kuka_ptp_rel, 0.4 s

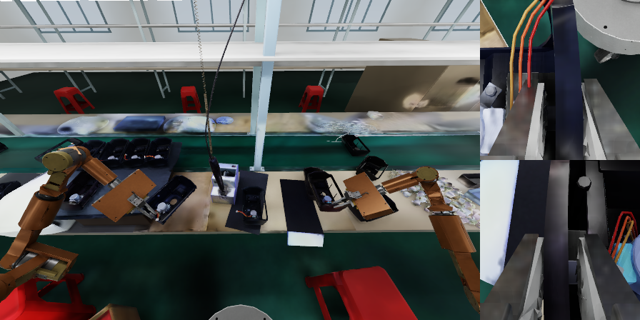R joints 122 -57 -69 -93 81 106 -70, 544 -401 166, 4 67 -74, 100 -2 4, 9. L joints 42 66 -83 -112 -82 113 56, 477 327 218, -24 -52 -82, -87 49 -6, 9. Base. Camera 208 -1 741, 73 1 -69, 0 -100 0

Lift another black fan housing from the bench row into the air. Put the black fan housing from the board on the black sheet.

R: PTP_REL {A1 -8.75, A2 2.75, A3 6.38, A4 -0.60, A5 4.28, A6 0.93, A7 -6.49}
R: GRIP(0.0)
L: PTP_REL {A1 -0.11, A2 9.11, A3 11.21, A4 -4.92, A5 8.58, A6 -3.33, A7 -6.53}
L: GRIP(0.0)
SET_base({forward 0.0, left 0.0, turn_left -0.27})
